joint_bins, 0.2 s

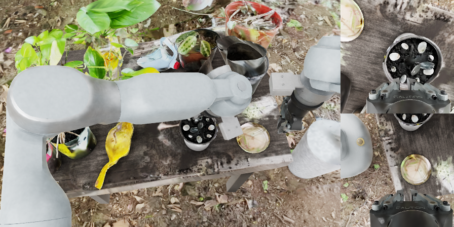R joints -95 -66 41 100 73 -18 -47, 448 -256 187, 0 0 -100, 99 -11 0, 14. L joints 136 86 -93 -82 -1 14 68, 535 -41 111, 31 14 -94, -41 91 0, 18. Camera 144 27 882, 46 3 -89, 0 -100 -3

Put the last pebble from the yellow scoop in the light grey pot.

128 128 128 128 128 128 128 36 125 127 127 127 127 127 130 45
